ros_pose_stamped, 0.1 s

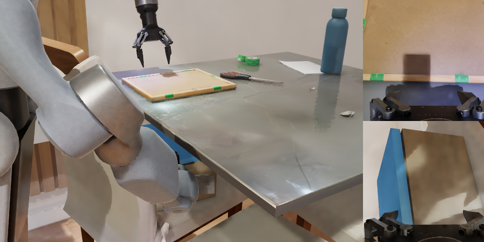R 387 203 -229, 8 91 -41, -3 -41 -91, 102. L 374 472 39, 11 -29 -95, -93 -36 0, 92. Camera 263 -749 319, 15 92 -36, 99 -16 0
right_pose: {position: {x: 0.3873, y: 0.2027, z: -0.2294}, orientation: {x: -0.840, y: 0.036, z: -0.025, w: 0.541}}
right_gripper: {position: 0.1024}
left_pose: {position: {x: 0.3743, y: 0.4720, z: 0.0390}, orientation: {x: 0.814, y: -0.560, z: 0.127, w: 0.089}}
left_gripper: {position: 0.0921}

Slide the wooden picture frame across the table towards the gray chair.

right_pose: {position: {x: 0.3837, y: 0.2002, z: -0.2353}, orientation: {x: -0.843, y: 0.035, z: -0.022, w: 0.537}}
right_gripper: {position: 0.1020}
left_pose: {position: {x: 0.3715, y: 0.4716, z: 0.0391}, orientation: {x: 0.811, y: -0.563, z: 0.127, w: 0.090}}
left_gripper: {position: 0.0929}
